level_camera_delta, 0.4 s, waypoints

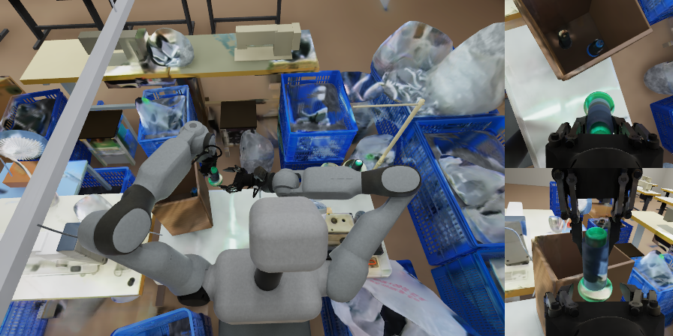R -154 960 557, -83 45 33, 29 -15 94, 73. L -186 916 558, -1 99 15, 28 -15 95, 38. Camera 1421, -2 85 53, 100 3 0

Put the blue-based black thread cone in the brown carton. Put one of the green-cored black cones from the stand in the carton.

R660482516500500500515 L382526507493499499462
